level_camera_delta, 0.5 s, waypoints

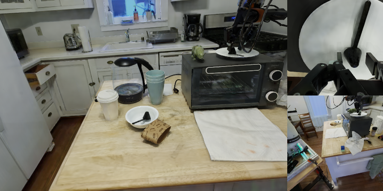R 398 182 766, -4 97 24, -100 -2 -9, 45. Camera 424, -3 46 89, 100 7 0

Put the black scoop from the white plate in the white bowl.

R499506507503501500499
